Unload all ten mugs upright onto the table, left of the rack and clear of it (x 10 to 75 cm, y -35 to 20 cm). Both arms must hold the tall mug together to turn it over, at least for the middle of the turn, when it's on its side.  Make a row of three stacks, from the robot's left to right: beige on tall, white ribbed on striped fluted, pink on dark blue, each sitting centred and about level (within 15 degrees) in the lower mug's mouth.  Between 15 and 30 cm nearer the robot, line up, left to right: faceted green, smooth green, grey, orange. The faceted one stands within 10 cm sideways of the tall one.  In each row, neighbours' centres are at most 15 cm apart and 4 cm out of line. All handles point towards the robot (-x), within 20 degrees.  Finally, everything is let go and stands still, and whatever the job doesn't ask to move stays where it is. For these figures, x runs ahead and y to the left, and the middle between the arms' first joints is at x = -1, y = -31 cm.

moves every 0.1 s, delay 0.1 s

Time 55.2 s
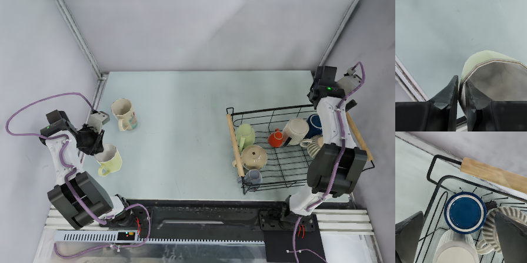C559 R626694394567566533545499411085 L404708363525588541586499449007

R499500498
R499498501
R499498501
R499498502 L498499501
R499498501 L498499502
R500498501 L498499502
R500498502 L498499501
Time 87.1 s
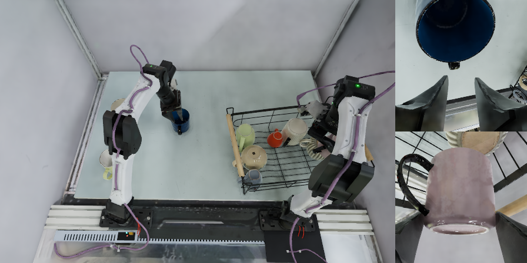C559 R615694355521598501566485574085 L475715397528596497596473510031

R485482529514507506490 L512469479495494485500
R477483528514508510490 L514467479495493484500
R469487526514509514490 L516465479495493482500
R473490522511508512490 L514469481496494485500
R466491519511508514490 L515467482497494484500
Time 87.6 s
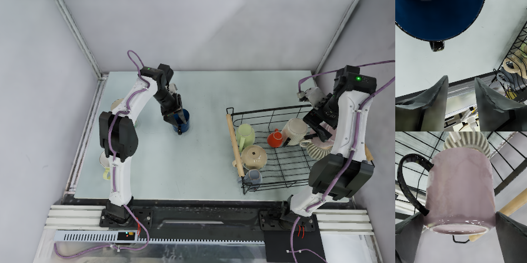C559 R608688364512598514574482565085 L479712389541591489590462520031

R461491515510508516490 L516466483497494483500
R465490513509507515490 L514468484497494485500
R459486509510507517490 L515466484497494484500
R456483505511508518490 L515466484496494483500
R458482502510507517490 L514468483496494484500
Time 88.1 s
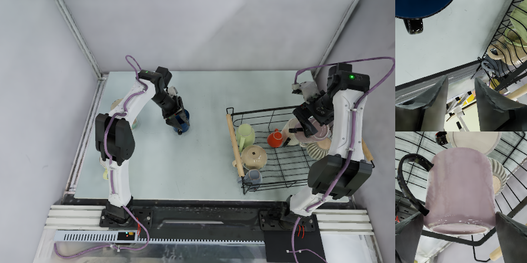C559 R596688367496598519581492558085 L484709384553584485584452527031

R453480499510507519490 L514466483496494483500
R452482497509507520490 L515465483496494483500
R455486498507506520490 L514465484496495484500
R452484498507506521490 L515464484495495483500
R451481499508506522490 L515464483495495482500
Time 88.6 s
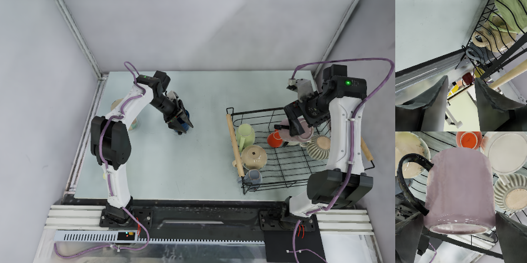C559 R582683365482595527586502551085 L487705379563575482576445536031

R454481501508506521490 L514466483495496483500
R453478501508505523490 L515464482495496483500
R452475502508506524490 L516462482495496482500
R456476504507505522490 L514464482495497483500
R453474503507504524490 L515463481494497482500
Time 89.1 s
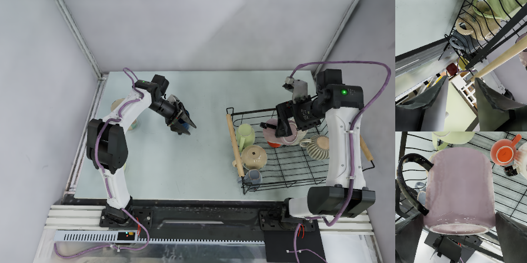C559 R566678361464588532588520543085 L491701375575563480565439546031

R451471502507504526490 L515461481494498481500
R458474503507503524490 L514464482494498483500
R455471502506502525490 L514462480494499482500
R453469501506502527490 L515460479493500481500
R458472504505501524490 L513463480494500483500
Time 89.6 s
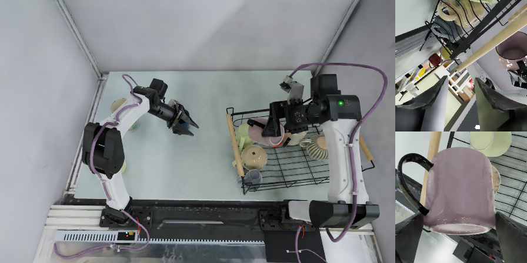C559 R555672358451579536585536538085 L494697372583552479554435554031

R455472502504500526490 L513460479493501481500
R453470501504500528490 L512458478492501480500
R459474503504499524490 L510461480494501483500
R459473502504498525490 L509460479494502483500
R462471504504497524490 L508460480495503484500
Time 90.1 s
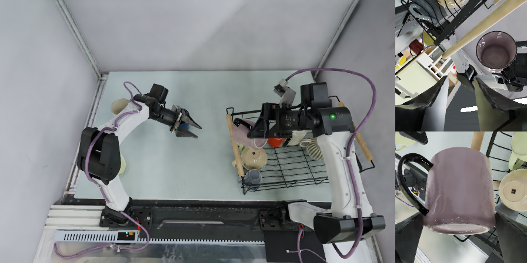C559 R541669354435567535576557532085 L498692367590536477542434563031

R462474504504497523490 L507462479494504484500
R468474504505496520490 L506466482496504487500
R472473504506496518490 L507468483498504489500
R475473504507496517490 L507471483499503491500
R476474503507496516490 L506473482499503492500
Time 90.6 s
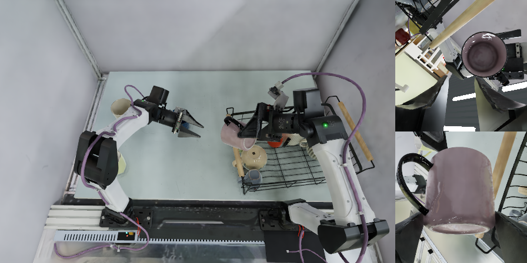C559 R532668353425557534566570528085 L501687364593525475536435567031

R477475502506495515490 L505474482500504492500
R479475503507495515490 L505474485500504492500
R480475503507495514490 L504476485500504493500
R481476503507495514490 L504477483500504494500
R482475502508495513490 L503477483500504494500
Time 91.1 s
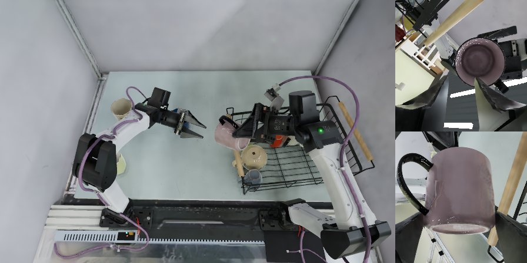C559 R528667352421551533560576526085 L503685362594522475534435568031

R485475503509495512490 L502477484501503494500
R487475503509495510490 L501479485501503494500
R489476503509495508490 L500480486501503495500
R490477503509495508490 L500480487502504495500
R491478503510495507490 L500481487502504495500
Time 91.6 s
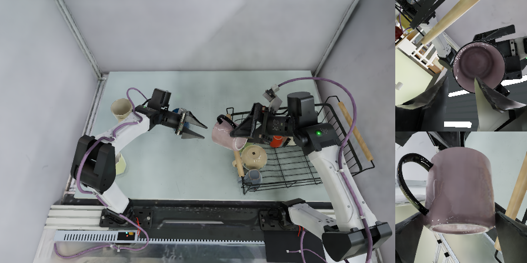C559 R526666352419548533556579524085 L504684361595521475533435569031

R491478503510495507490 L499483488502504496500
R492479503509495506490 L499488492501502497500
R494483503508496505490 L499495497
R496486504507498503490
R498489504506499502490 L500503501
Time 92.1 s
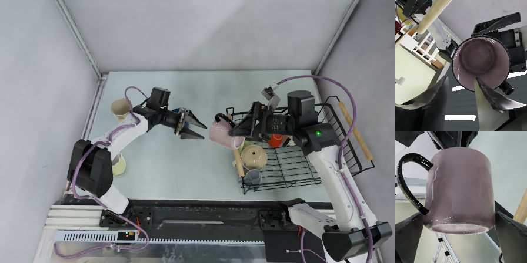C559 R523663352415542532551580530085 L504678358595517472532432566031

R499493504504500501490 L500503501
R500495502 L500503501
R501497502 L500503501
L500503501
L500503501
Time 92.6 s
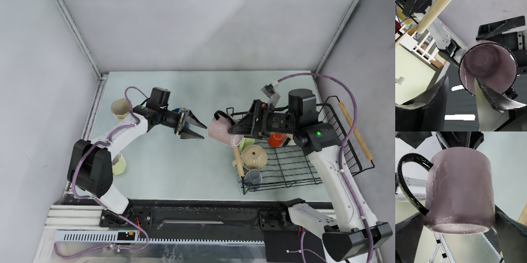C559 R523660353414539533549580534085 L504678358595517472532432567031

R501502501 L501502501
R501502501 L501502501
R501502501 L501502501
R501502501 L501502501
R501502500
R500502500
